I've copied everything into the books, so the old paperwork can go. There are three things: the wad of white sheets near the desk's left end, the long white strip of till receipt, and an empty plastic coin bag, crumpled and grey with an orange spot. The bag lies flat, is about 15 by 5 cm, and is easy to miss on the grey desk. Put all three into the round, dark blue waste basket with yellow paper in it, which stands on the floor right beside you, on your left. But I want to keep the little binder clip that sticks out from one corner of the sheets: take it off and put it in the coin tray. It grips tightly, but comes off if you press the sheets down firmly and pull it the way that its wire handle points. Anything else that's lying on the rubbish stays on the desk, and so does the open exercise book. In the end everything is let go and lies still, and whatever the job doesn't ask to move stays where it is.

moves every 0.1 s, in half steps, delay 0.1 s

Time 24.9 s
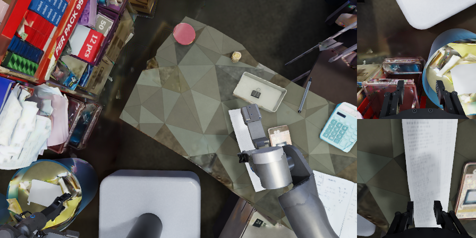C587 R544703229508600503597492524031e573603163 L386746182513598515451520415049e349641108

R487500500 L534462517508470482500
L522476513507482489500
L518480508505486490500
Re499480509 L519478512506482487500
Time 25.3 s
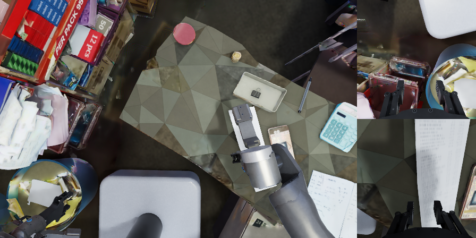C587 R541702229508600502596491526031e572603166 L392739185521595524471529409049e353640102

Re499478509 L519478512507482489500
L513486506504488492500
L511488507502490495500
L509488507502490495500
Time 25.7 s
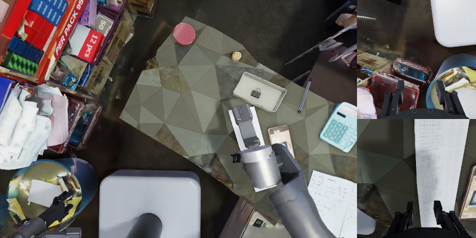C587 R541702229509600502596491526031e571601167 L395735187524593528481533408049e355640099

L511488507502490495500
Re499478509 L508490505502490495500
Re497476510 L511490507504492494500
L508490505502492495500
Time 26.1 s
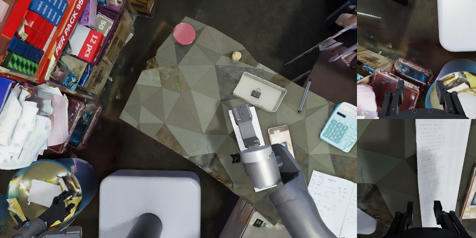C587 R541703229508600502596491526031e571600167 L397733188526591532488536407049e357640097

L505494502501494497500
hold
hold
hold
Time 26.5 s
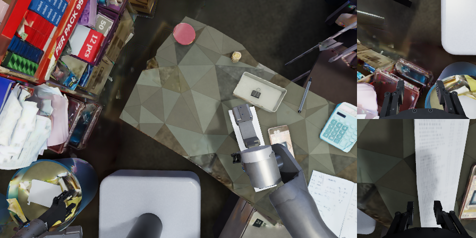C587 R541703229509600502596491526031e571599168 L398732189527591533491537407049e358640096

hold
hold
hold
R501520497
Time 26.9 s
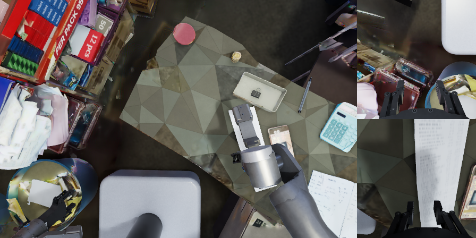C587 R541703229509600502596491526031e571599168 L398732189526591533491537407049e358640096

R501540497
R506546493
R505542496
R505534496
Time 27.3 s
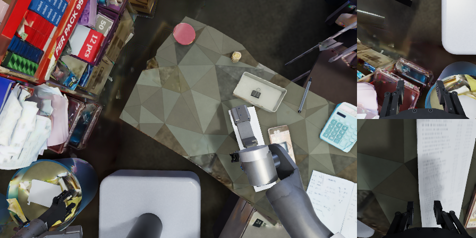C587 R541709229508600502596491526031e570601170 L398732189526591533491537407049e358640096

R503530497
R504516499500498500469e495496510
R504506499500498500469e498492507
R500504494497500499482
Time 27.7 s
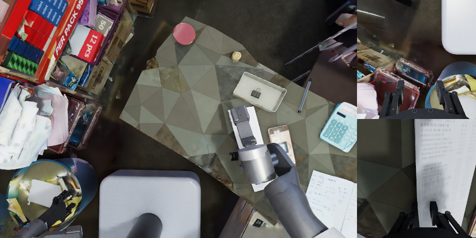C587 R541714229508600503596492526014e569602171 L398732189526591533491537407049e358640096

R502502499499500498492
R502502499500500500492
R504500499500500500492
R504468499
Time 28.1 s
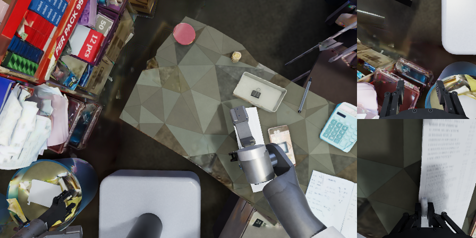C587 R541714229508600502596492526009e569601171 L398732189526591533491537407049e358640096

R502436499
R498406505
R496392506
R496400508
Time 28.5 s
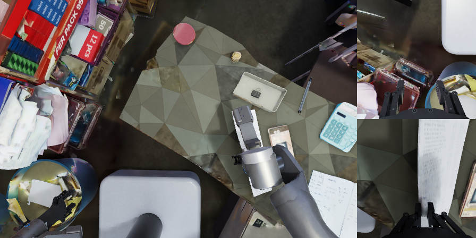C587 R542700228509600501596491526009e571596168 L398732189526591533491537407049e358640096

R496412508
R498450505
R500482506
hold
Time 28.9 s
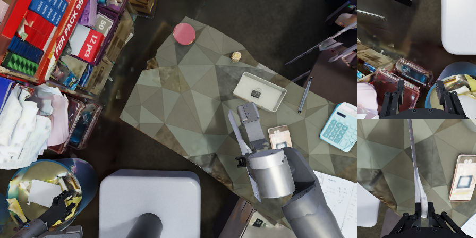C587 R541687229508600502596491526009e573592164 L398732189526591533491537407049e358640096

hold
hold
hold
hold
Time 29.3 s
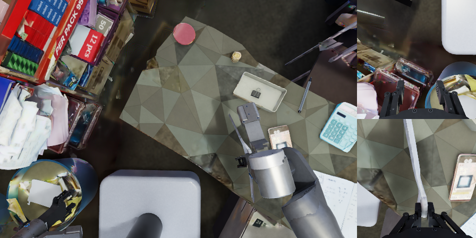C587 R541687229508600502596491526009e573592164 L398732189526591533491537407049e358640096

hold
hold
hold
hold
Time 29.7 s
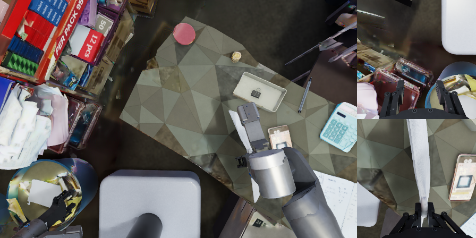C587 R541686229508600502596491526009e573592164 L398732189526591533491537407049e358640096

hold
hold
hold
hold
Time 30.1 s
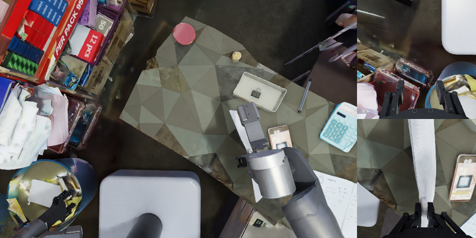C587 R541686229508600502596491526009e573592164 L398732189526591533491537407049e358640096

hold
hold
hold
hold
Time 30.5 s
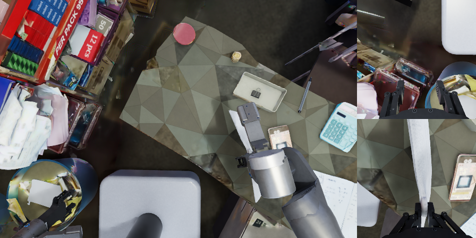C587 R541686229508600502596491526009e573592164 L398732189526591533491537407049e358640096

hold
hold
hold
hold
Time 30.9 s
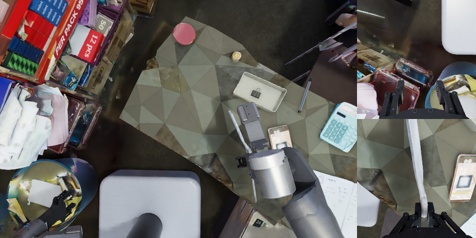C587 R541686229508600502596491526009e573592164 L398732189526591533491537407049e358640096

hold
hold
hold
hold
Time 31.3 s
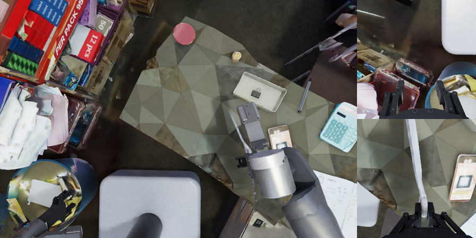C587 R541686229508600502596491526009e573592164 L398732189526591533491537407049e358640096

hold
hold
hold
hold
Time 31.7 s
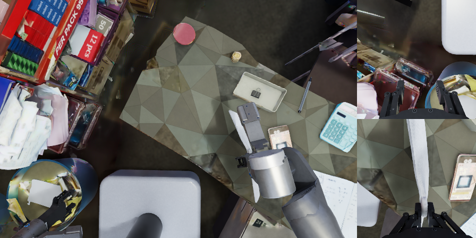C587 R541686229508600502596491526009e573592164 L398732189526591533491537407049e358640096

hold
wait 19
R480480510
R463458520500496500492
R467462521
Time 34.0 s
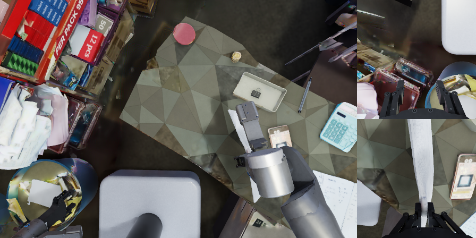C587 R539684230508600502596492526009e573590165 L398732189526591533491537407049e358640096

R470466517501482502492
R462464518499468503492e477438530
R466470519500464504492 L517488506499498492500
R485480512501464502492 L533478513499496485500
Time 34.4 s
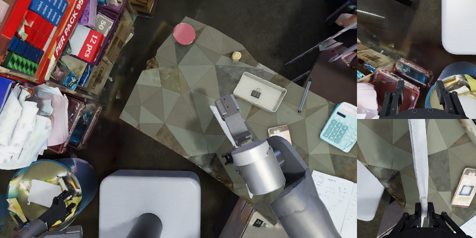C587 R530676234505600503590494542009e569583170 L399732189527590533492536407049e358640096

R491490505499466503492 L546466526499494481500
R487492505499464503492 L554460529498494477500
R488494507499466503492 L555456533500492477500
R486496507500468504492e485470510 L552456532500492477500
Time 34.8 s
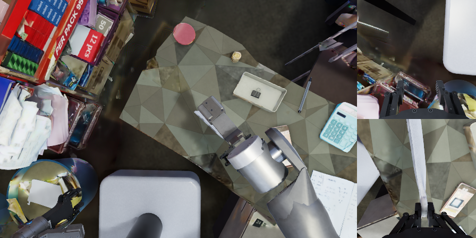C587 R528674236502600504576496565009e567576173 L409725192539586532501535406049e361643097

R491496505501478502492e488474507 L538470522500494483500
R495496504501478502492 L537470525500494483500
R489496504500470504492 L550464524499494479500
R493496505499478503492 L539468524501496485500
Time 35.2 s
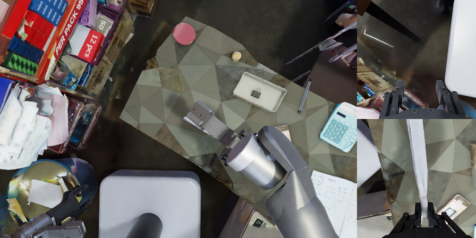C587 R525673237498600504561498579009e565572174 L418719196549580534511533406049e364646099

R496496506501478502492 L542468521500494483500
R492496507501470502492e501510504 L551462524498492477500
R493496505499478503492e507520502 L542470521498496484500
R485496506500480504492 L541470523500496483500
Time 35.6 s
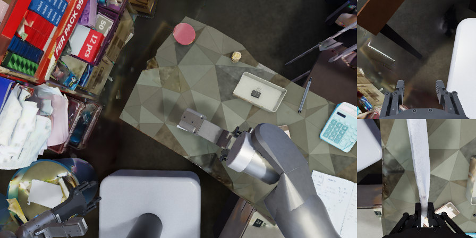C587 R523671238496600503545499589009e563570175 L427712200558574535519530406049e368649100

R486496507500472504492 L552462525498494477500
R491496505499476503492 L541470519498496484500
R496496506501478502492e507520502 L540470521500494483500
R489496506501472504492e507526502 L551462524498494477500
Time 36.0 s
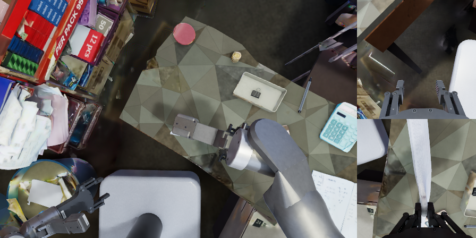C587 R521670239493600502529500596009e563571176 L436706204566566536526526407049e373652103

R485498506500478504492 L541470519498496484500
R489496506499478503492 L540470521500494483500
R488494507500470504492 L551464524498492477500
R493496505499478503492e500510504 L541470519498496484500
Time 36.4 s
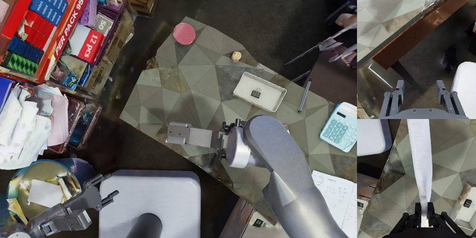C587 R518669240490599500510501599009e563573177 L445699208573557539533520408049e378655104

R494496507501478502492e500512506 L541470519500496483500
R486496507500472506492 L551464524498494477500
R489498506499478503492 L541470519497496482500e508510516
R491498505499478503492 L540468521500494483500e503508518
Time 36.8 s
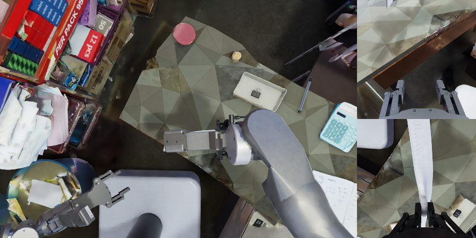C587 R517668241488599498492501600009e562574178 L455693212578547541539514409049e384657107

R489496504500470504492 L548466520499494481500
R491496505501478502492 L542472516498496484500
R491498505501480502492 L534476517499496485500
R491498503499478503492 L533476515499496485500e494506519
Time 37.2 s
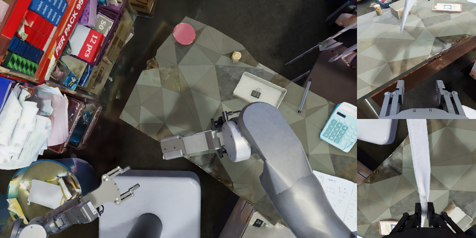C587 R515667242486599496475501597009e560574180 L463687216582538544544508411049e386659109

R493498505499482503492 L531476514499498485500e484506521
R493498505501484502492 L522486509499500492500
R494498502501486502492 L518488508500498494500
R494498502499488503492 L517488506500498494500
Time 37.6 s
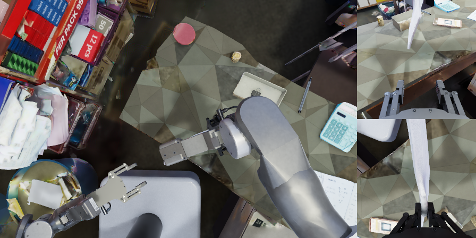C587 R513666242486599494462500593009e559574182 L468683218584531545547503412049e386660112

R495500504498490501492 L515490507500498494500e482504515
R495500504500490500492 L514490508500498494500e475504518
R494500502501490502492 L511494502
R496500501501490502492 L512492504500500496500
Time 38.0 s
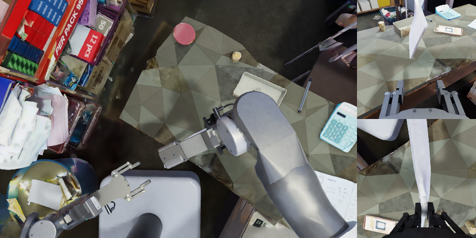C587 R512666243485599492455500589009e558573183 L471681219584528547548501412049e385660114

R496500501500492500492e491488505 L508492505
Re491488505 L504496505e490502508
L501496502e488502509
hold
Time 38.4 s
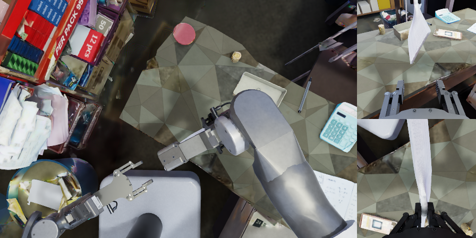C587 R512666243485599492452500588009e557572184 L472680220584526547549500413049e385660114

hold
hold
hold
hold
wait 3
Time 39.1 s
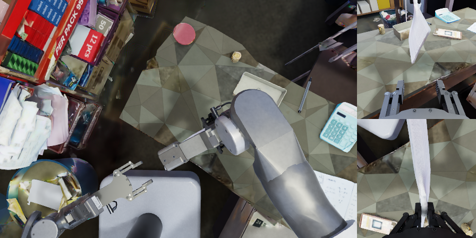C587 R512666243485599492452500587009e557572184 L472680220584526547548500412049e385661115

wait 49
L524492512
L546484526
L555478528
L548482525e507512547
L537486520e495508544
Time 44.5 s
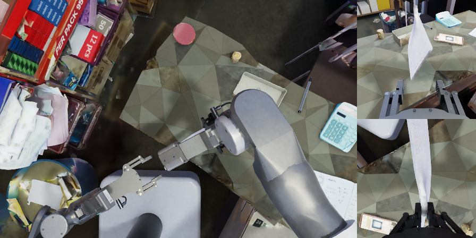C587 R512666243485599492452500587009e557572184 L482676225584526547549500413049e388663121

L523492511
L518494508
L519494510
L519494510e491502527
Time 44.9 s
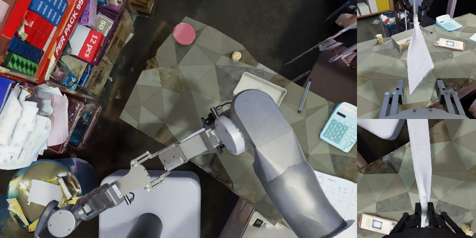C587 R512666243485599492452500587009e557572184 L485675227585526547548500412049e388664126

L516496509e484502527
L513498506
L513498506
L513496506
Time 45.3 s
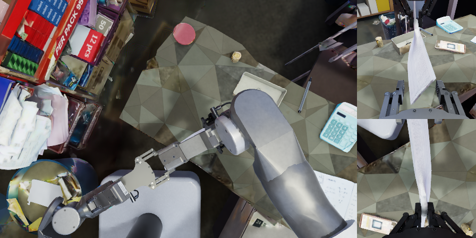C587 R512666243485599492452500587009e557572184 L488674229584526547548500412049e387664131

L513496506e491500521
L508498504500500500460e487500518
L502502499500502500460
L499502498500500500463
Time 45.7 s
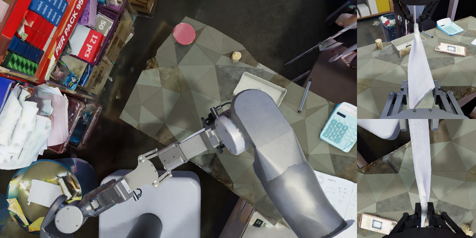C587 R512666243485599492452500587009e557572184 L490673230585526547548500412027e387664133

L500502500500500500482
L500502500500500500490
L500502500500500500490
L500500500500500500490
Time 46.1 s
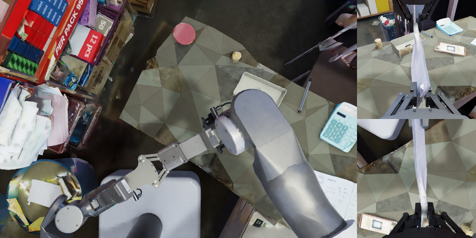C587 R512666243485599492452500587009e557572184 L490673230585526547548500412011e387664134

hold
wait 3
R502500499500500500522
R502500499500500500522
R500500500500500500517
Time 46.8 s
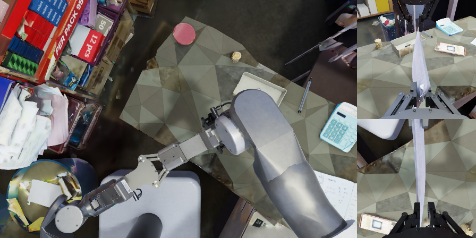C587 R512666243485599492452500587019e557572184 L490673230585526547548500412011e387664134

hold
hold
hold
hold
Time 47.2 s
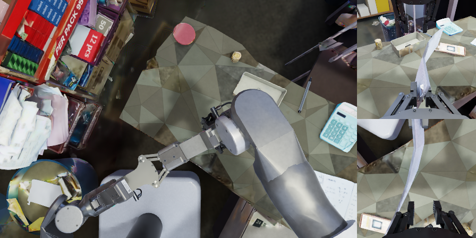C587 R512666243485599492452500588029e557572184 L490673230585526547548500412011e386664133

R505480502 L477508489498498505490
R510458505 L452514480495498508490
R512446508 L439518474493496509490
R510446509 L437518474493496509490
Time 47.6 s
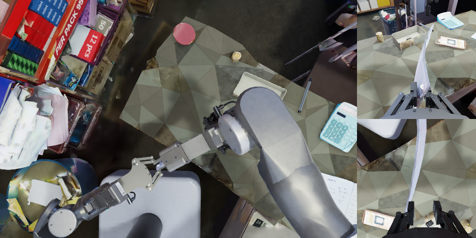C587 R513661243486599491451501587029e557571183 L484675227583530547549500413011e383663130

R507468506 L436518472493496511490
R501488504 L436518472495496510490
L438516470495496510490
Re492488501 L436518471493496511490
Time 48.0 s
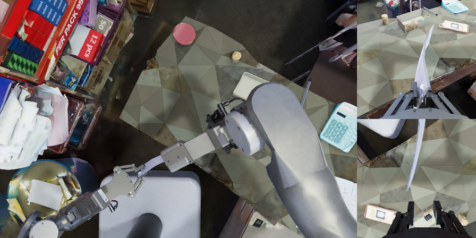C587 R514656244485599492451500587029e558569181 L471679222579539548552500415011e374660123

Re492486501 L436518472493498509490
L436520472493498509490
L436520472493496511490
L438522472493496511490
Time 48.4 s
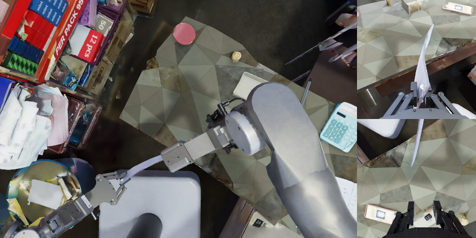C587 R514655244485599492451500587029e557567181 L458683216575547548554500416011e366656116

L438524472493496511490
L438524472493496511490
L440526471495496510490
L440528471496496512490
